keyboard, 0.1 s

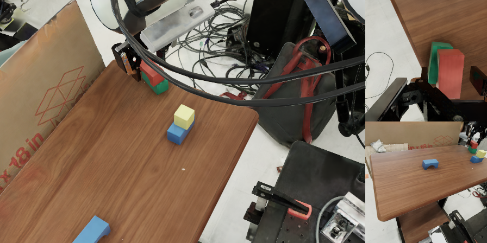R -67 657 626, 0 100 0, -74 0 -67, 60. Camera 707, 0 80 60, 100 0 0

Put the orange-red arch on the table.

> x4
